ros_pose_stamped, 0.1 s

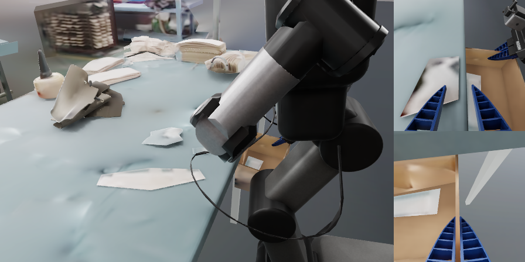R -27 -387 -87, 60 -26 -76, -35 -93 5, 5. L 119 -249 15, -13 -83 -54, -99 16 0, 44. Camera 113 769 603, 15 -86 -49, -99 -17 0
right_pose: {position: {x: -0.0273, y: -0.3872, z: -0.0867}, orientation: {x: 0.924, y: -0.161, z: 0.337, w: 0.084}}
right_gripper: {position: 0.0052}
left_pose: {position: {x: 0.1186, y: -0.2487, z: 0.0149}, orientation: {x: 0.569, y: -0.667, z: 0.314, w: 0.365}}
left_gripper: {position: 0.0442}

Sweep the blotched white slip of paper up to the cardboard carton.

right_pose: {position: {x: -0.0272, y: -0.3873, z: -0.0866}, orientation: {x: 0.924, y: -0.161, z: 0.337, w: 0.084}}
right_gripper: {position: 0.0000}
left_pose: {position: {x: 0.0827, y: -0.2407, z: 0.0122}, orientation: {x: 0.552, y: -0.688, z: 0.292, w: 0.370}}
left_gripper: {position: 0.0435}
